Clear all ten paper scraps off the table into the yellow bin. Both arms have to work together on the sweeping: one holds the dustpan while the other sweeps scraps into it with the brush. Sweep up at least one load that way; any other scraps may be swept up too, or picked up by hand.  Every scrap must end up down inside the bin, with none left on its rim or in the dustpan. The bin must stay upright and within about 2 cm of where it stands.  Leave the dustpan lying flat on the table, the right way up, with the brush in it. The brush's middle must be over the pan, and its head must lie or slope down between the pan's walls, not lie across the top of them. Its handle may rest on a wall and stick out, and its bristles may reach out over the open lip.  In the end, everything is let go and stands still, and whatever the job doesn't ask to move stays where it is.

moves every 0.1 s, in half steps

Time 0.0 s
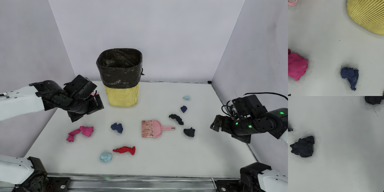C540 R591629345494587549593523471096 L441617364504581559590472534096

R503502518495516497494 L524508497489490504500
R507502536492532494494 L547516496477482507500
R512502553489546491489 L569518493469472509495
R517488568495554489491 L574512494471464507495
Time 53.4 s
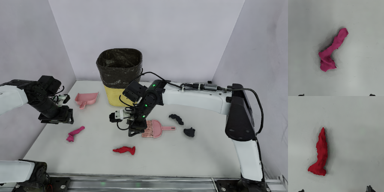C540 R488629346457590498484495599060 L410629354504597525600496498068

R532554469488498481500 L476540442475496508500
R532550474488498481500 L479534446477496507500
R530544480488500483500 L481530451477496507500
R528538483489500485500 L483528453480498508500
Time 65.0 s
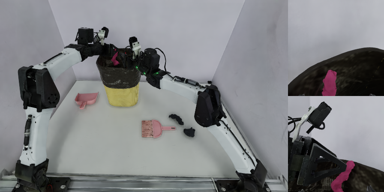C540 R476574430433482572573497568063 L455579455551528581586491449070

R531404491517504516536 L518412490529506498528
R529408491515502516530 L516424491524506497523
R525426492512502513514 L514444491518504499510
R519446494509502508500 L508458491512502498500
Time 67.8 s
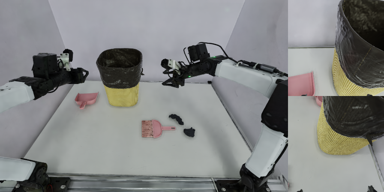C540 R528596400424554536517463591062 L424589401524535591597484481062

R549632422468472470500 L447614485490468509500
R549628420467472473500 L449614484490470509500
R549624420463474476500 L454616485488472510500
R550624418462476478500 L457616484486474510500
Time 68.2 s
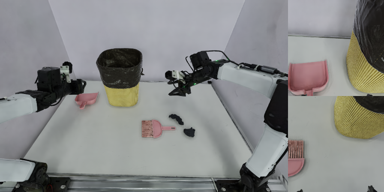C540 R536607394429566527506468594062 L418603398512538592599488492062

R550622416461478481500 L460614485486476510500
R548620412457482484500 L460618485483478512500
R546614413456484486500 L462624485478480511500
R541606416457488490500 L464624484476482511500
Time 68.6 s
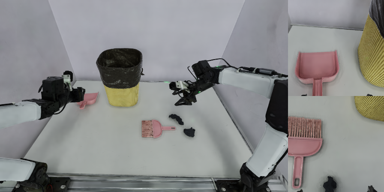C540 R544620387435574517499477597062 L415614396503541591600492500062

R532588425462488493500 L468608485478484509500
R525578430463490495500 L468596485478486509500
R519568433466492498500 L470586484479488506500
R519568433466494498500 L469586482477488507500
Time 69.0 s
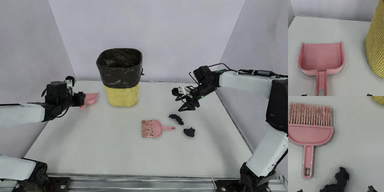C540 R549627383438578511497483599062 L413622395500546589600495503062

R517566434464496498500 L473588479475490506500
R513558440466496500500 L473584479476490505500
R510552443469496501500 L470580478477488507500
R509552441469496501500 L470580478477488507500
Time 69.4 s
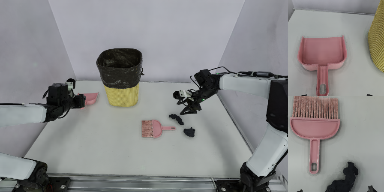C540 R552631381440579508498489599062 L412626395499549587600496504062

R510552443469496501500 L470580478476488505500
R508548443471496501500 L470580478476490505500
R506544446471496502500 L470576476478490505500
R503540449473496502500 L472570477478490505500
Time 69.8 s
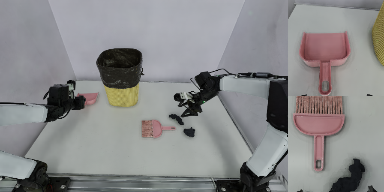C540 R553633379441580506499491600062 L411629394497552586600496505062

R502538451474494504500 L477564478481492506500
R501534454476494503500 L479560479483492505500
R501534454476494503500 L479558479483492505500
R498534453476494503500 L479558479483492505500
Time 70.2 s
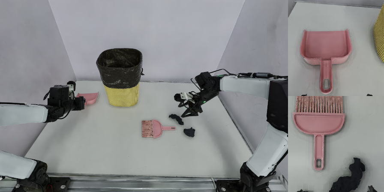C540 R553634379441580506499492600062 L411631394497553584600497506062

R498534453476494503500 L480552481485492505500
R499532456476496503500 L483534486489494504500
R499522469482496501500 L491514492494496502500
R499516482487498500500 L497504497
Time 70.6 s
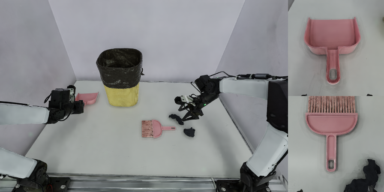C540 R553636374439579499497499600062 L409636392493557582600499509062

R500514492492498500500
R499512496
R500508500
hold
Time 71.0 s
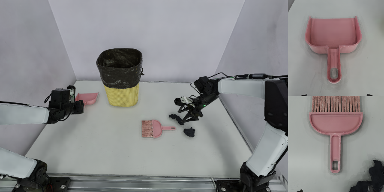C540 R553638373439579496496502600062 L408637392493558581600500509062

hold
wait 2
L502496501
L502496501
R488520502506508500500 L499506530508500498500
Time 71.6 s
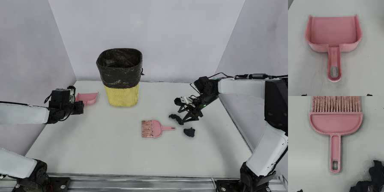C540 R553638373439579496496502600062 L408637391493559581600500509062

R475540501509516501500 L495514560513500496500
R465554500513520502500 L492520584519498494500
R449552511518516503500 L490518597521498494500
R444542530523512506500 L494498604526500496500
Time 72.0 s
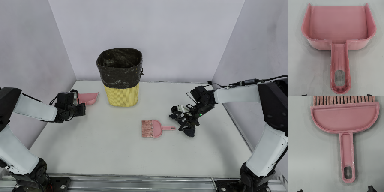C540 R549649368439579497501505600062 L406649398490562578599500512062

R447536539523508506500 L499488601526502496500
R459538536518508503500 L500484584522502497500
R466540527510504497500 L501490565516502497500
R471532521505500494500 L501492552510502499500
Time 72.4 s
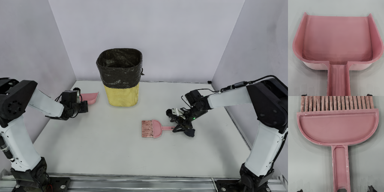C540 R544655370437578500502501600062 L405652407490559580599499513062

R473524521502498493500 L501496544508502500500
R476514524503498495500 L501496537506502500500
R477504528507498496500 L499496532
R480502525507498496500 L499496532506502500500
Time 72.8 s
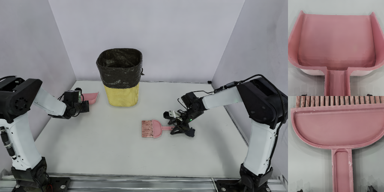C540 R542660370438579496500505600062 L405655409490560579599500513062

R481504520505498494500 L499496530
R483506520505498494500 L501494529506502500500
R484504517507500496500 L500492527506502500500
R488504514507500496500 L500488527508502500500
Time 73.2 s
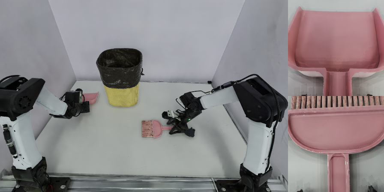C540 R540661371439579495499505600062 L405657411489561578599500513062

R489504512506500494500 L499486525508502500500
R491504513506500494500 L501486523508502500500
R491504513506500494500 L501484523508502500500
R491504513506500494500 L501482523508502500500
